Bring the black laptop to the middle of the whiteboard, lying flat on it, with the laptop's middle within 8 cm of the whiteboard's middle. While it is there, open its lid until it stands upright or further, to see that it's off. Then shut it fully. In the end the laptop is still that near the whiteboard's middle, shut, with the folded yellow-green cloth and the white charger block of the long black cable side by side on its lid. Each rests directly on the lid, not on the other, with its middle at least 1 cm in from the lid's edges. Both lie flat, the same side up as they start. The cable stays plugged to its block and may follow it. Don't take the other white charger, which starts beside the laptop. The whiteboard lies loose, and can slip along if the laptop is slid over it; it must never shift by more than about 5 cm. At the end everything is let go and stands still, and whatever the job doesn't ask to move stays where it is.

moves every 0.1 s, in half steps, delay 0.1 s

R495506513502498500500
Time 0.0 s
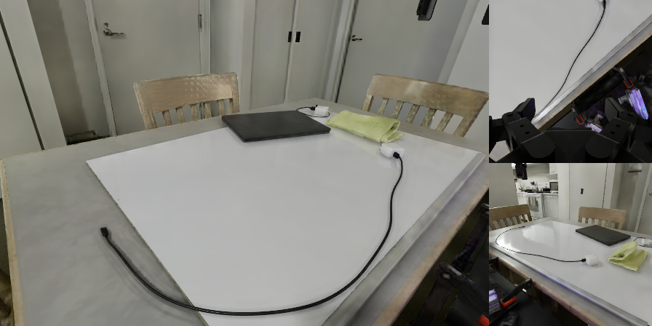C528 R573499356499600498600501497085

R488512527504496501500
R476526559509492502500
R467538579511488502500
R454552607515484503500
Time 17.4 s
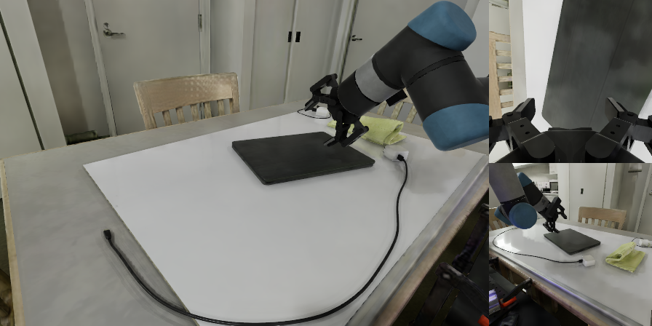C528 R542553395466570563543571444085

R514538462506528517500
R516552460499512506500
R512556471
R508548480
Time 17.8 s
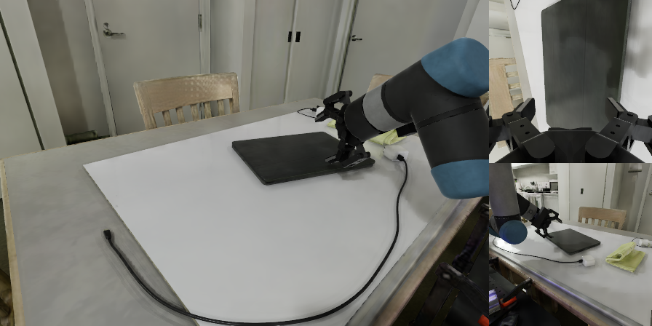C528 R545559388470564571525577441085

R505530493
R503516495
R502504500
R502504500
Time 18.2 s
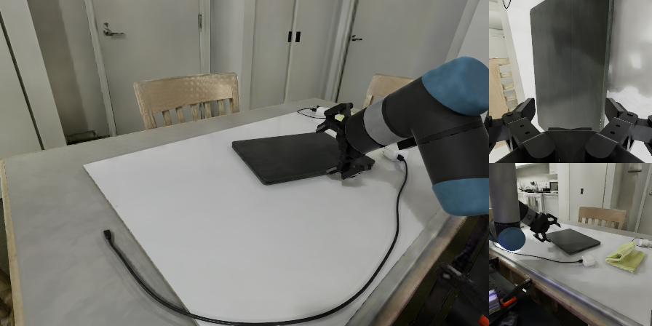C528 R546563386470564570525576441085

R502504500
R500504500
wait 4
R502504500
R502506500
R502506500
R500504500
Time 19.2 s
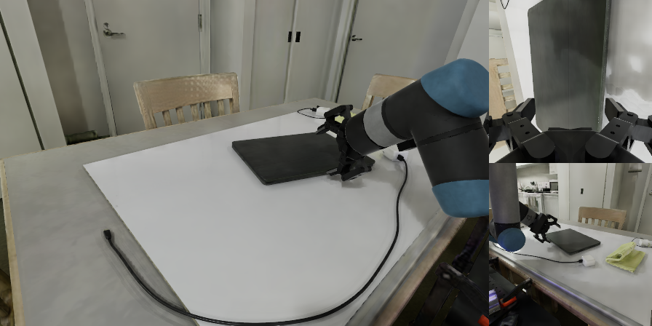C528 R546564386471565570525576440085

R500504500
R502504500
R502504502
R502504502
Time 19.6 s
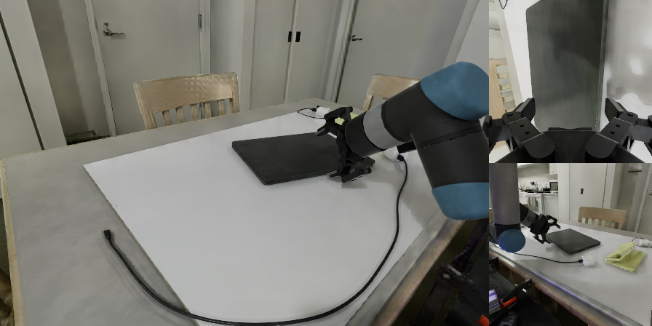C528 R546565386471565570525576440085

R500506502
R500504500
R500504500
R500504500
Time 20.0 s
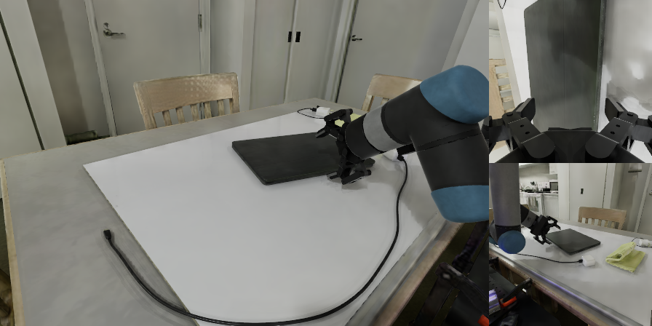C528 R546566386471565570525576440085

R500504500
R500504502
R500504502
R500506502
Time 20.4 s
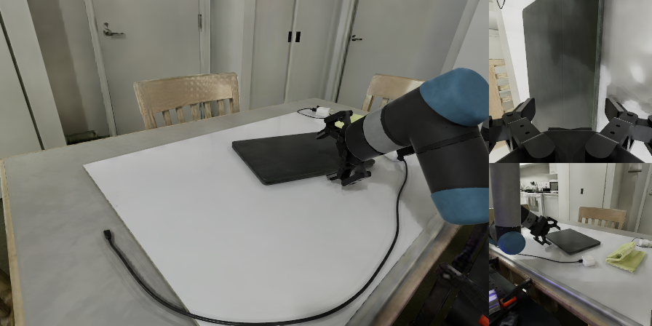C528 R546567386471565570525576440085

R498504500
R498504500
R498504502
R500504502
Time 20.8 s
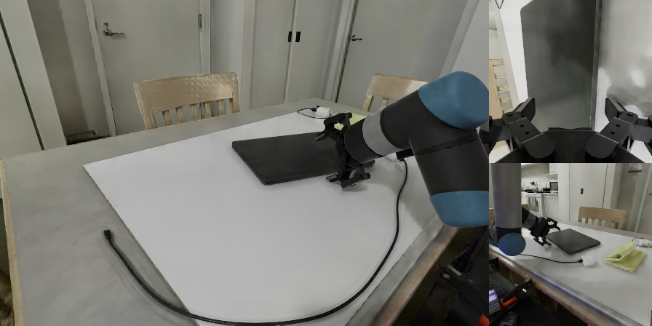C528 R546568386471565570525576440085

hold
R500502500
R500504500
R500506500
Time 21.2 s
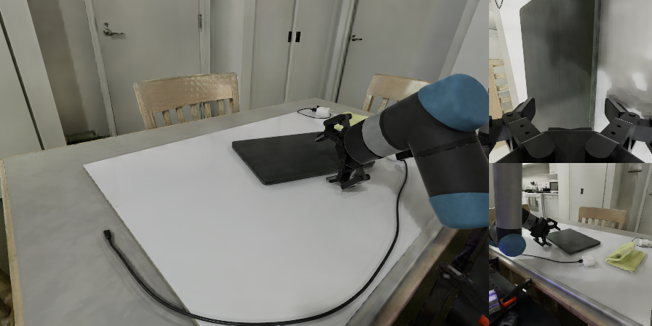C528 R546569386471565570525576440085

R500500500
R500500500
hold
hold
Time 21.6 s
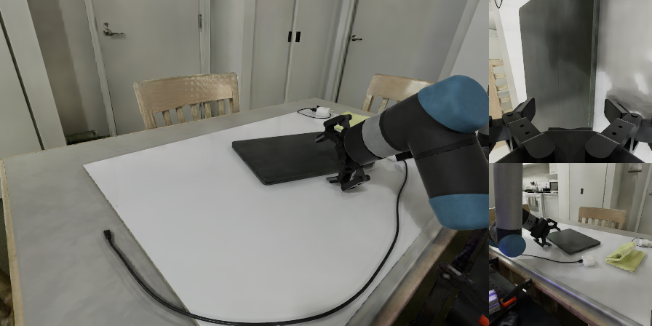C528 R546569386471565570525576440085

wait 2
R497500507
R493498514
R492498520
R491496523
R492494520
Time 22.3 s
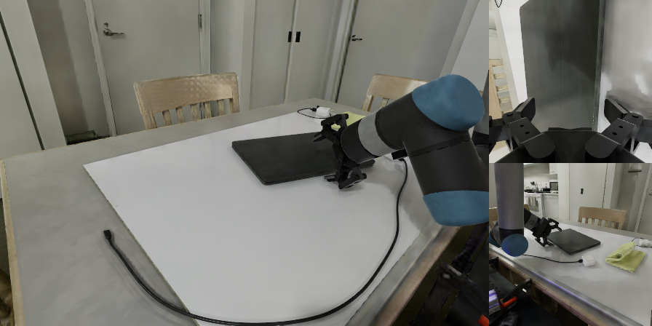C528 R545569388471565570525576440085

R494490518502500502500
R496482511
R497478507
R497470507
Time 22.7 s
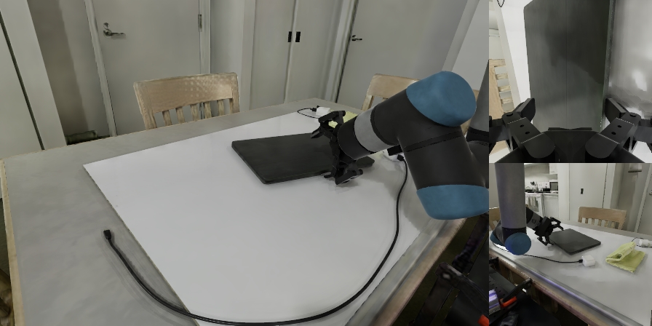C528 R544568391470565570525576440085

R498466509
R496458511
R494454512
R493446514
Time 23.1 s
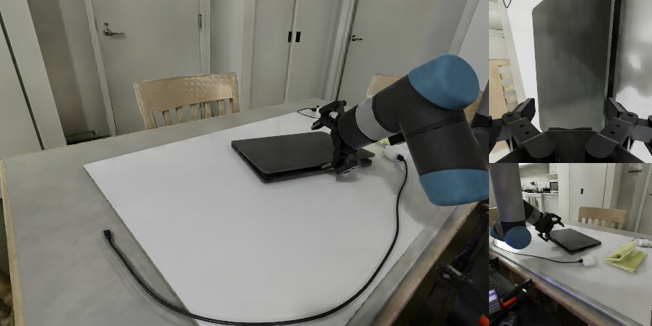C528 R544562392471565570525576440085

R494442518
R491432525
R490426527
R484416538
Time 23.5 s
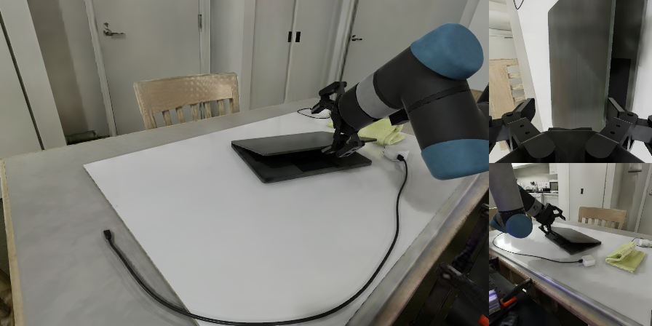C528 R543553394471565570525576440085

R480414548
R475416563496500499500
R473422570491500496500
R468434579477500491500
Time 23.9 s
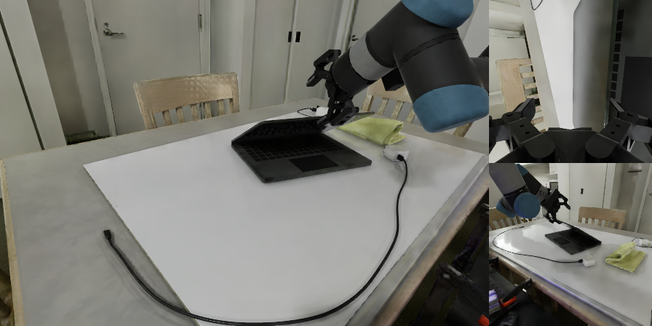C528 R539539403471567569526575438085

R465444584468500487500
R464456588459500483500
R465462590459500483500
R463472592457500483500
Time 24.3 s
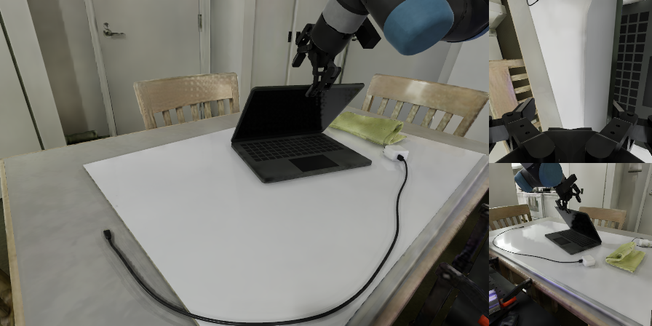C528 R533531418478582552532557424085

R462480595457500483500
R462492595457500481500
R464500594457500481500
R465510590457502483500
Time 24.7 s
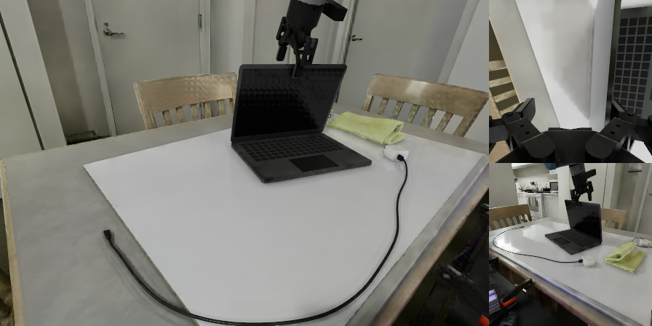C528 R526528435489596527537529412085

R464518588457502483500
R472520568468500487500
R480518550477500491500
R493510524489500496500
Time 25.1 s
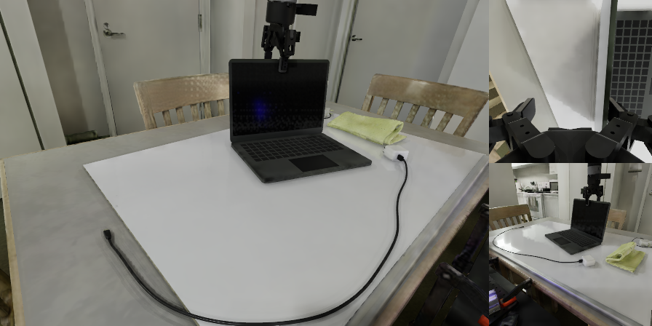C528 R520530449499600503539504408085

R498504511
hold
hold
hold
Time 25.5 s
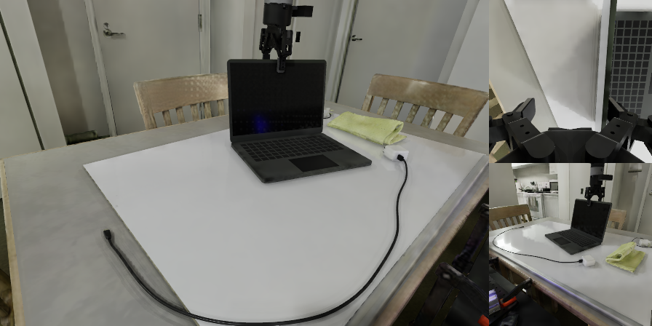C528 R519531451500600500539500408085

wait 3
R506498488
R511498475
R523498446
R530496426
R537492410
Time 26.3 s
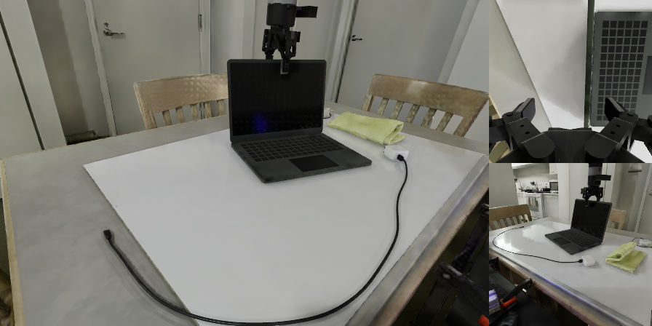C528 R522532445500600499538499408085

R538490405
R538490403
R538490403
R536498404
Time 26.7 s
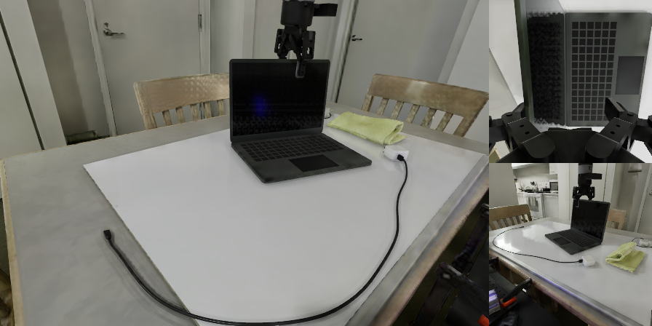C528 R530531428500600500538500408085

R537506401
R536520404
R536526406
R533540411
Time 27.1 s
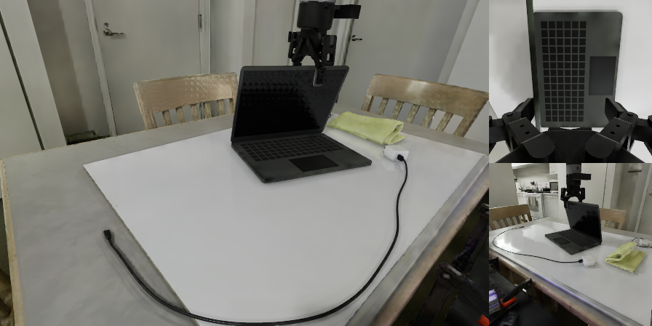C528 R537533411500600500538500408085

R532546413
R529560420
R528564424
R526574433
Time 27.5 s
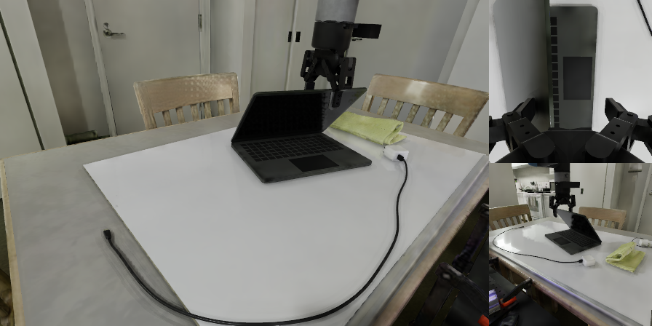C528 R543542396500600500538500408085

R523578437
R518580451
R513580458
R510570471
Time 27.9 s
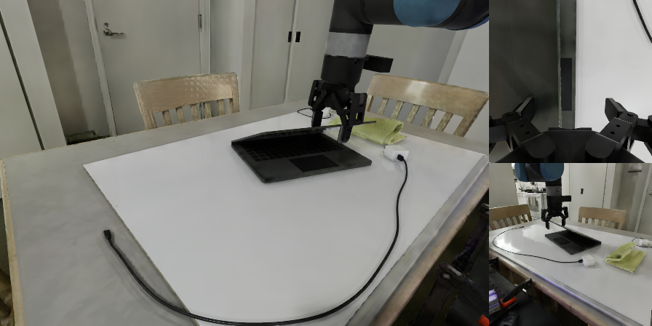C528 R547556386500600500538500408085

R507562476
R505550485
R503546487
R502536489
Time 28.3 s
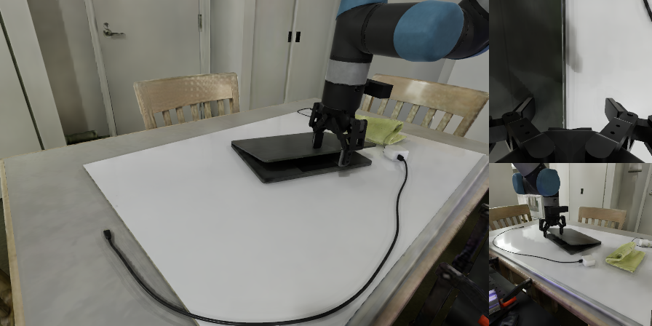C528 R548566382500600500538500408085

R502532491
R501528494
R501530494
R501528494
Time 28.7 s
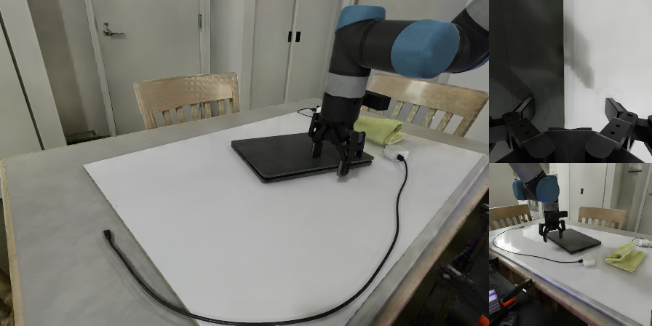C528 R548572382500600500538500408085

R501528494
R501518496
R501510496
R501504494
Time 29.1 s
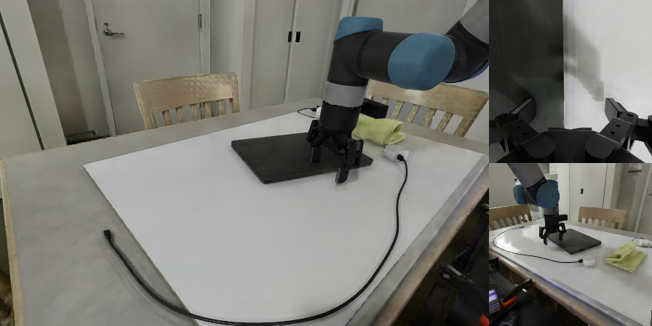C528 R549575382500600500538500408085

R501504494
R501504494
R501502496
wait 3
R504488501
R511474504
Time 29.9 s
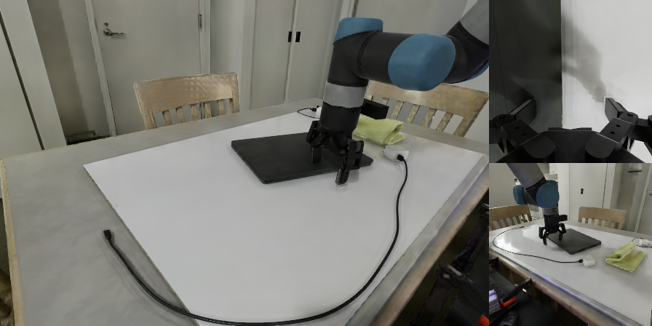C528 R549576381500600500538500408085

R523442511
R533420519
R550416532502484502500
R562430537502468502500
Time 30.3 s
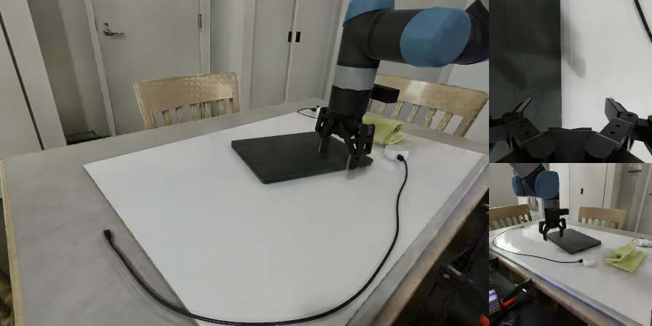C528 R553566382500600499539499408085

R576454545502444502500
R582470547502432500500
R589482550502422500494
R591486549502422500494
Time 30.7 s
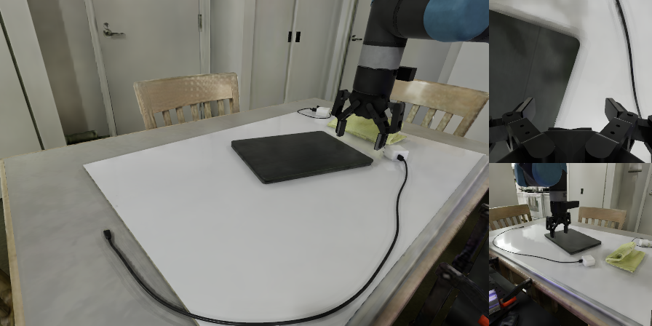C528 R567559390500600500569500427084

R593488549500422502493
R593490551500422502500
R593490551502422502495
R591490551502422500500
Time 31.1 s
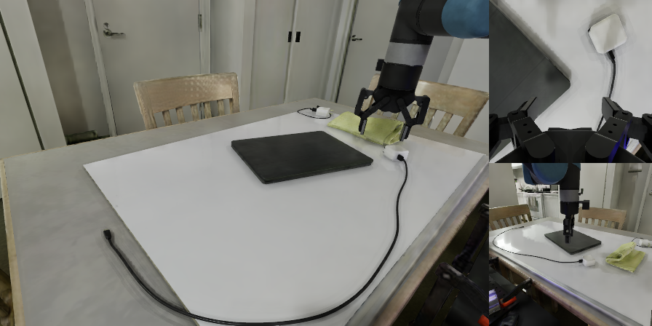C528 R584557398500600499595500470077

R584490547502428500500
R575490543502436500500
R556492532502454500500
R540494524502468500500
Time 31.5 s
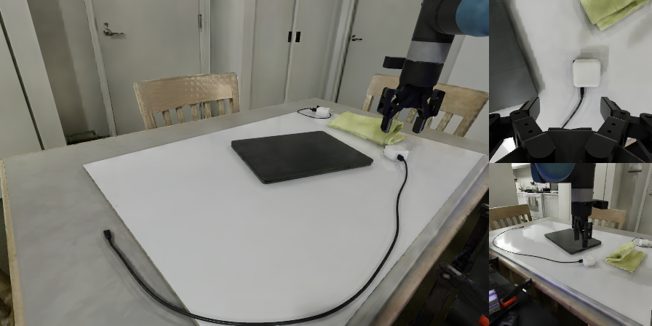C528 R598556405500600500599500514074

R520494514500486500500
R510496508
R501496506
R503498505
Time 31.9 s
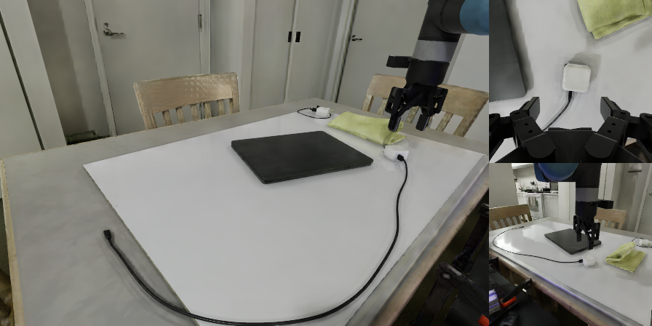C528 R602556407500600499597500524074

R501498506
R501498506
R501498504
hold
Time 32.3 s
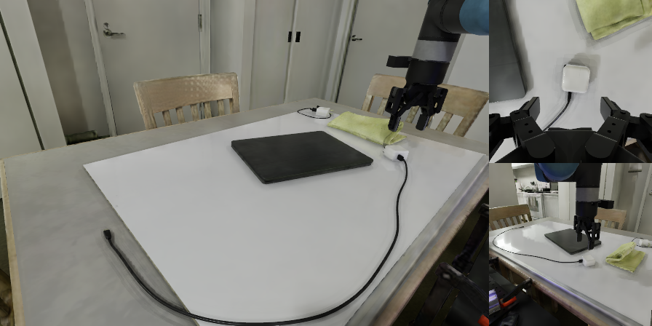C528 R602556408500600499597500523074

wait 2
R502510508502504500495
R503522514502508500495
R505544521500514500491
R506558525500516500495
R504562520500512500495
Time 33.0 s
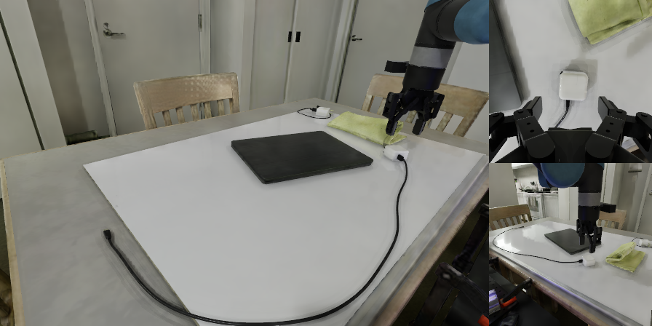C528 R602561411500600500598500518066

R503558512
R502548502
R502540500
R501528496498500500460
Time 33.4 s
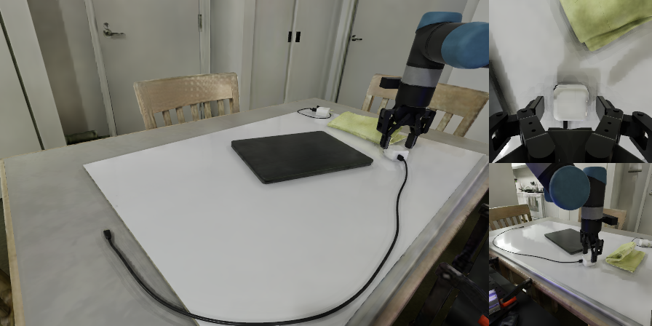C528 R603570413500600501599500514063

R499520496498500500460
R499512496500500500460
R500506498500500500460
R500500500
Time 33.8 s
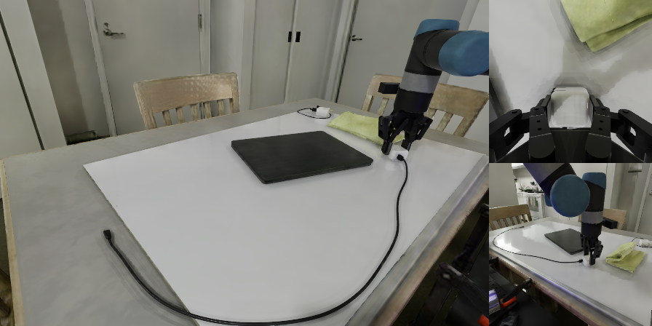C528 R603573413500600501599500514042

R500500500
R500482498
R500486498500500500514
R499492496
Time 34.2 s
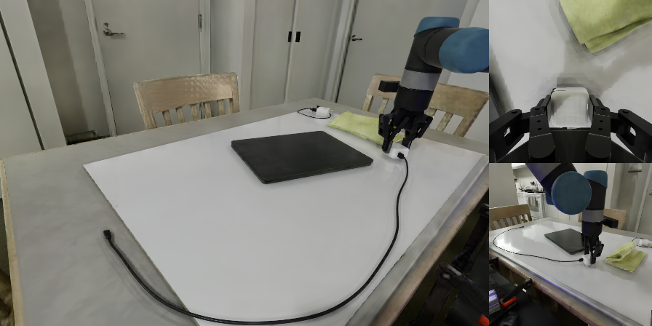C528 R603571413500600501599500514042

hold
R500500498500500500495
R500500498500500500486
R500484498500500500460
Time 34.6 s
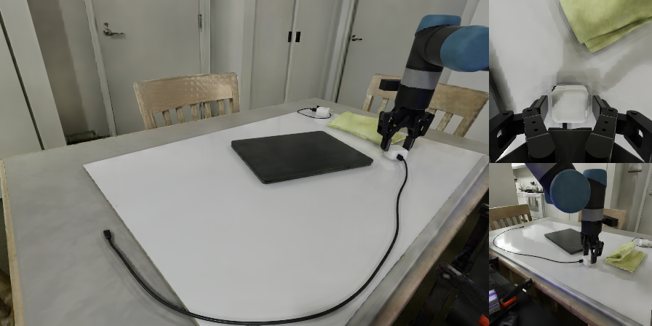C528 R603571413500600501599500514049

R500468498500500500460
R487448495500500500460
R476440493500500500460
R448442487
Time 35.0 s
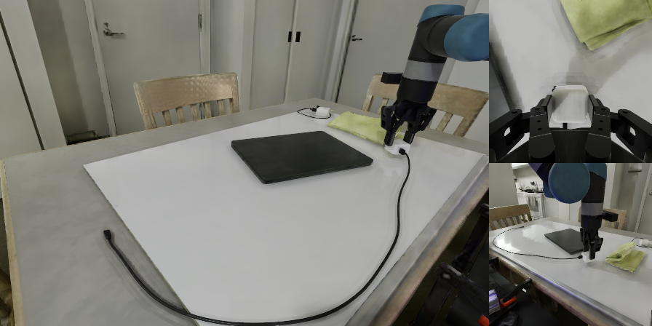C528 R602565412500600501599500514042

R428450481
R404470474502494500490
R395482472502490500490
R387496470500488500490
